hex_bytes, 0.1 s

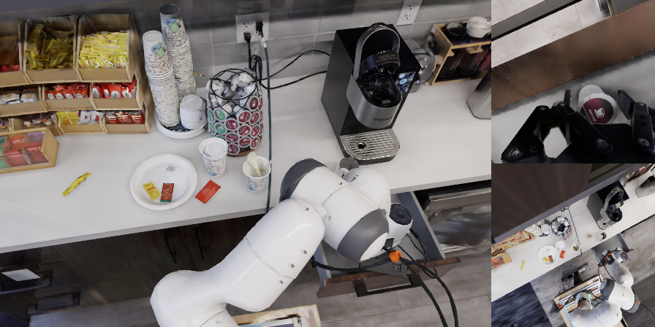R 404 1221 461, 0 100 0, -98 0 22, 63. Camera 1078, -1 81 58, 100 1 0

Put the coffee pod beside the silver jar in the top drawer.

7FC8037FD80080080041F
